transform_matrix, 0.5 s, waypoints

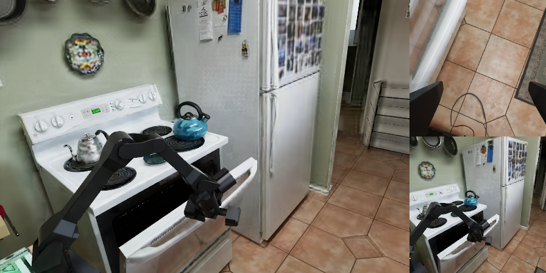R 449 -174 -91, 40 9 -91, 23 -97 1, 86. Camera -159 -583 536, 76 53 -38, 55 -83 -7
matrix: 0.886 0.227 0.403 0.449 0.209 -0.974 0.089 -0.174 0.413 0.006 -0.911 -0.091; gripper: 0.086

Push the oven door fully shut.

matrix: 0.891 0.259 0.373 0.427 0.227 -0.965 0.129 -0.189 0.394 -0.030 -0.919 -0.151
